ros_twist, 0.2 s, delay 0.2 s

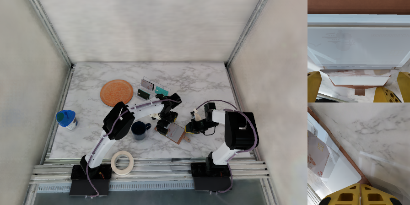R 220 -205 12, 2 64 -76, 2 -76 -64, 0. L 236 -106 30, -17 -26 -95, 83 -56 0, 84. Camera -160 16 970, 51 -3 -86, -2 -100 2

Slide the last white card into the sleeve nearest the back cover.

right_twist: {linear: {x: 0.000, y: 0.000, z: 0.000}, angular: {x: 0.00, y: 0.00, z: 0.00}}
right_gripper: {position: 0.000}
left_twist: {linear: {x: -0.017, y: -0.028, z: -0.012}, angular: {x: -0.16, y: 0.07, z: -0.01}}
left_gripper: {position: 0.079}
